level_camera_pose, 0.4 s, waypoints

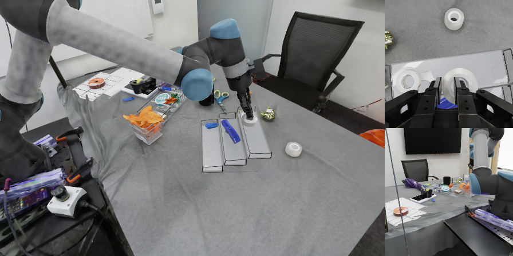R 175 445 562, 34 93 -10, -15 -5 -99, 17. Camera 611, -4 67 74, 100 6 0
R544611390534593490485495401017

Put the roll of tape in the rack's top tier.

R549613383535593491488495401000
